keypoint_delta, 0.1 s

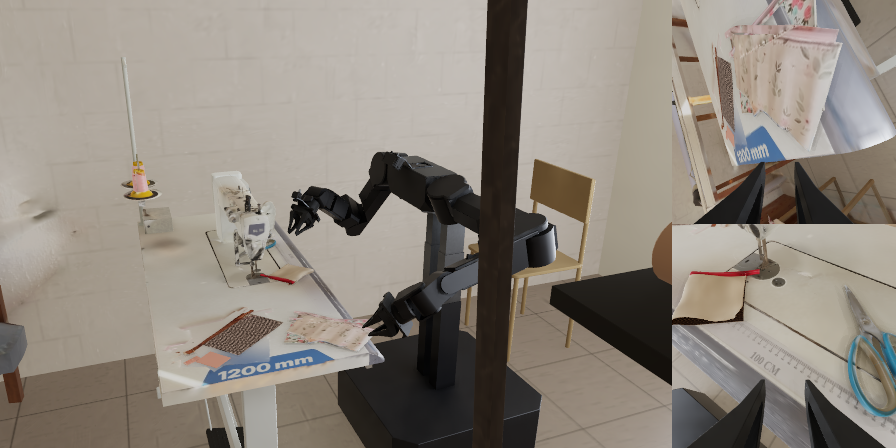R -148 734 1936, -47 58 -67, -82 0 58, 30. L 83 741 1277, -74 62 27, 59 78 -18, 22. Base. Camera 805, 0 34 94, 100 0 0

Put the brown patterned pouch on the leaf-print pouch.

R500500500504500497496500503 L495505515504509488489497478 B500500500
